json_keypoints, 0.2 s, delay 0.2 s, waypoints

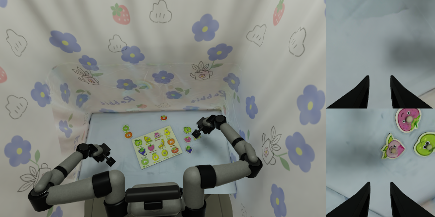R 431 -310 121, 2 1 -100, 77 64 2, 26. L 302 325 108, 0 -2 -100, -73 69 -1, 27. Camera -98 -44 1299, 52 -1 -85, -6 -100 -2
{"right": {"points": [428.7, -311.0, 240.9, 413.5, -324.9, 120.5, 448.8, -295.5, 121.4]}, "left": {"points": [301.5, 326.4, 227.5, 285.0, 340.6, 107.2, 319.0, 308.6, 107.9]}}

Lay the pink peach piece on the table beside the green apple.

{"right": {"points": [427.9, -310.4, 242.6, 409.8, -325.8, 122.6, 445.3, -295.6, 122.5]}, "left": {"points": [301.1, 326.2, 227.9, 284.1, 340.4, 107.7, 318.6, 308.1, 108.3]}}
